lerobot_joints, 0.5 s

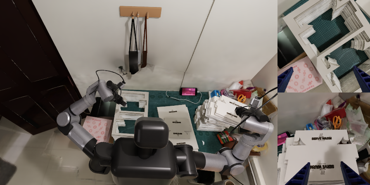R joints -6 -71 -68 -103 -60 105 -82, 316 -639 440, 71 -35 -61, -44 -90 0, 52. L joints -77 74 -34 -111 93 92 66, 412 173 343, 35 -24 -91, -57 -82 0, 103. Camera -186 34 1368, 55 0 -84, 3 -100 2
{"right_j1.pos": -6.1, "right_j2.pos": -70.5, "right_j3.pos": -67.6, "right_j4.pos": -102.6, "right_j5.pos": -60.4, "right_j6.pos": 104.5, "right_j7.pos": -82.4, "right_grip.pos": 50, "left_j1.pos": -77.3, "left_j2.pos": 74.4, "left_j3.pos": -34.1, "left_j4.pos": -111.5, "left_j5.pos": 92.8, "left_j6.pos": 92.1, "left_j7.pos": 65.6, "left_grip.pos": 100}

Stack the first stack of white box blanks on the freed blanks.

{"right_j1.pos": -4.7, "right_j2.pos": -74.1, "right_j3.pos": -56.0, "right_j4.pos": -93.6, "right_j5.pos": -61.2, "right_j6.pos": 91.3, "right_j7.pos": -81.6, "right_grip.pos": 66, "left_j1.pos": -77.3, "left_j2.pos": 74.4, "left_j3.pos": -34.1, "left_j4.pos": -111.5, "left_j5.pos": 92.8, "left_j6.pos": 92.1, "left_j7.pos": 65.6, "left_grip.pos": 100}
